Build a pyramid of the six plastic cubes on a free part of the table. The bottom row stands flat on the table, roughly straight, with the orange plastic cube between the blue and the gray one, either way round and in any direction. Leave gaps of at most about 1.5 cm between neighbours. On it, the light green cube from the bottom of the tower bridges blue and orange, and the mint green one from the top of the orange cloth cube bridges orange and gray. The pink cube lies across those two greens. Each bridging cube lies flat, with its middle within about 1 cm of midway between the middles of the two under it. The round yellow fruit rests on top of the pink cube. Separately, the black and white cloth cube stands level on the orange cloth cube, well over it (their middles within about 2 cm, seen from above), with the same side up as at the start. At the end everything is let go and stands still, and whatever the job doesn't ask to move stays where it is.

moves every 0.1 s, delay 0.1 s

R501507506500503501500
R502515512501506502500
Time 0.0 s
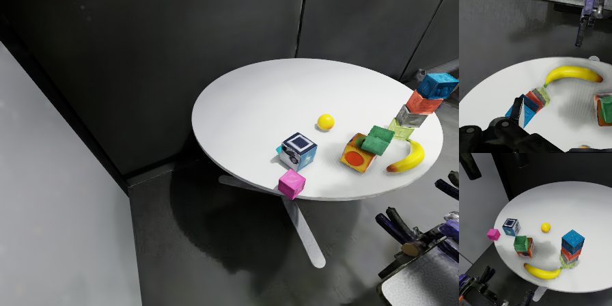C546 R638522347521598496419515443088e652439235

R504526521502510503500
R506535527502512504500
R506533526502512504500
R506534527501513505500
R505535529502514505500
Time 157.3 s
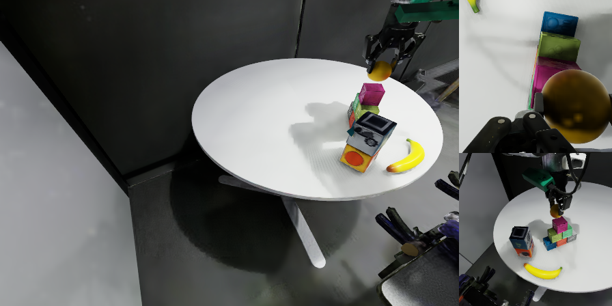C546 R611583400499600497401499511057e627455302

R509506508504499498490
R507505508503500498490
R506504508503500499490
R506503509503500499490
R505503509503500499490
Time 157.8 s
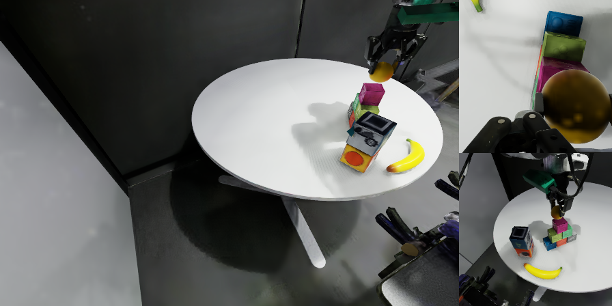C546 R612584401499600498401499511057e628455302

R505504507503500498490
R503504505
R502504503
R500502502
hold
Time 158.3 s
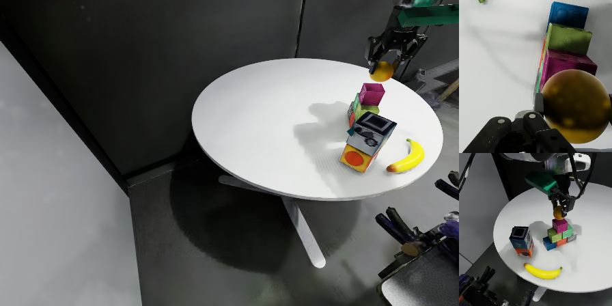C546 R613585402500600500400500510057e628455303

hold
hold
hold
hold
hold
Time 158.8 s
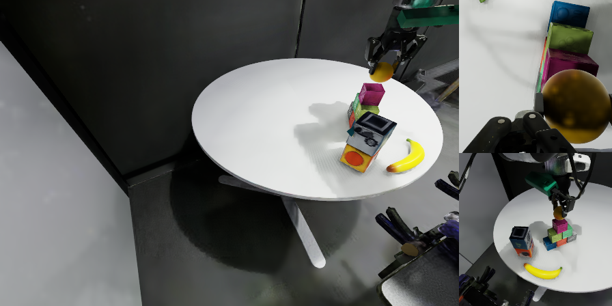C546 R613585402500600500401500511057e628455303

hold
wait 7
R500503499
R500506499
R500507499
R500510499
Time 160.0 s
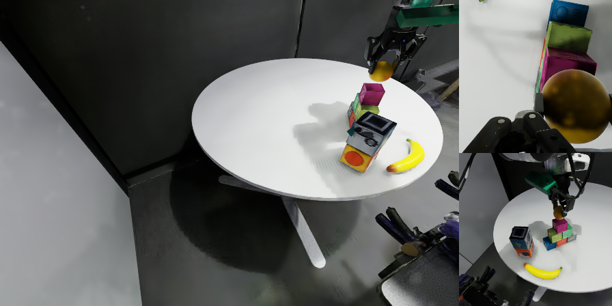C546 R613585403501600500401501511057e627455303

R500511500
R499512500
R499512501
R499510501
R498509501
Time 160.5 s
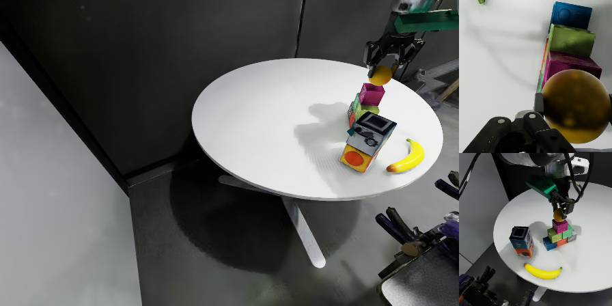C546 R614588402501600500401501511057e627456304

R498506501
R498505501
R498504501
R498503501
R498503501
R498503501
R498503501
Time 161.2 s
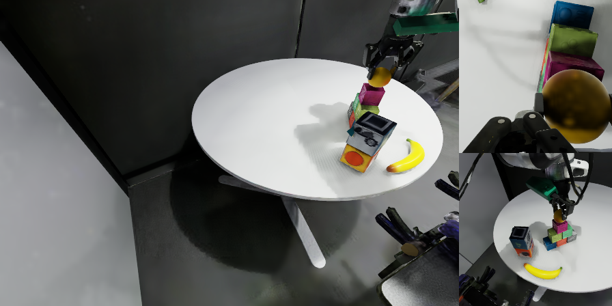C546 R614589402501600500401501511057e627457305

R498502500
R498501500
hold
hold
hold
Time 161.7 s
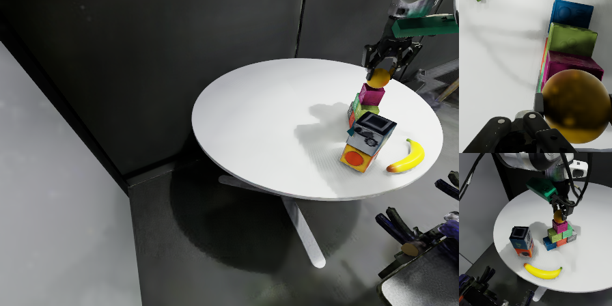C546 R613590403501600500401501510057e627457305

hold
R500500500499500501531
R500500500499500501531
R500500500499500501531
R501500500499499501523
R501500500500499501514
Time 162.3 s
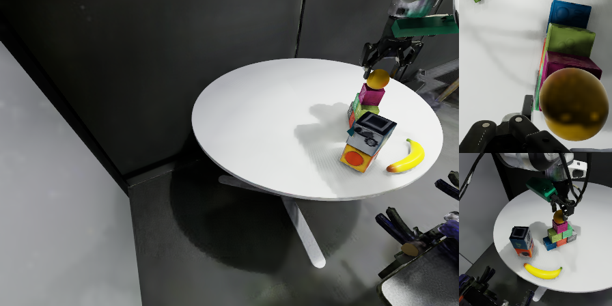C546 R613590403500600500401500511085e627457305

R501500500500499500506
hold
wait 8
R500492500
R500484500
R500467499
